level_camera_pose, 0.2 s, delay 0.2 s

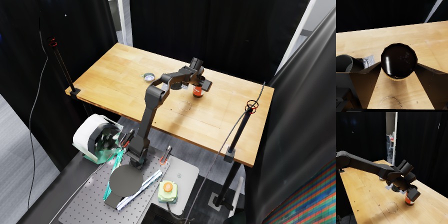R 180 927 992, 40 73 56, 82 -1 -57, 66. Camera 1031, 0 77 64, 100 0 0
R545732498540573556582499443066

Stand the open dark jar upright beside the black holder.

R545732498540572556582499443032
